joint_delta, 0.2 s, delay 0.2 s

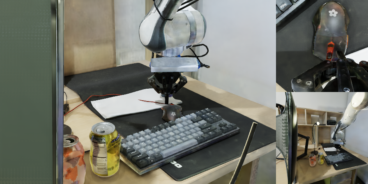R joints 20 40 -17 -106 14 149 23, 664 25 46, 9 -6 -99, 49 87 -1, 0. Camera -197 609 484, 81 -45 -37, -48 -87 0

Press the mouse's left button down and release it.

R495522506505506532497501
